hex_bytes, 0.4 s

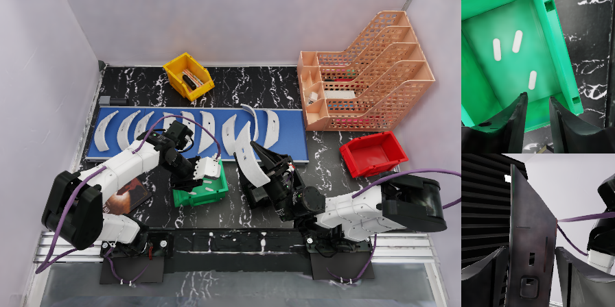R 46 631 357, -50 -32 81, -68 72 -15, 48. L -116 866 365, 48 87 -10, -9 -6 -99, 22. Camera 946, 1 87 49, 100 -1 0

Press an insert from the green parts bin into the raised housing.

800800800800800800EEC7797EE92A8037EC821C22
